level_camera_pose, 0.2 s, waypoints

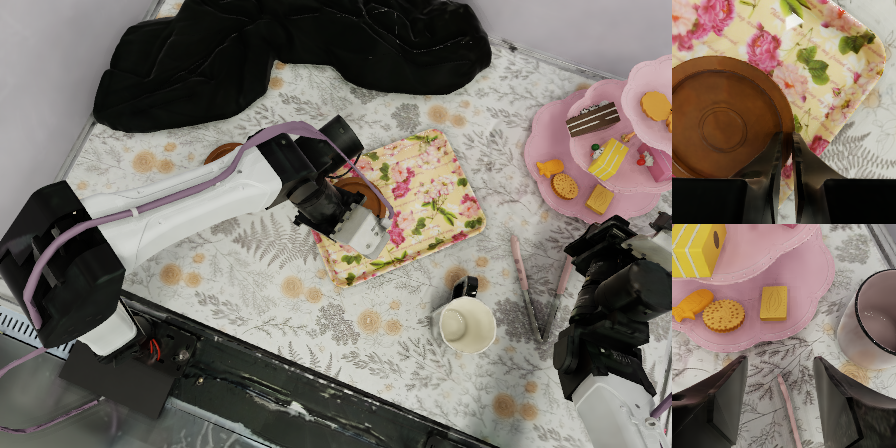R 417 644 117, 57 36 74, 80 -1 -61, 49. L 1 710 144, 46 83 -32, -57 -1 -82, 6. Camera 765, 0 98 21, 100 0 0
R604661279557536574580499439049 L500677286546583468443499418006

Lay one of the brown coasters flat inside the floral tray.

R604661279557536574580499439050 L501681286546583468444500417000
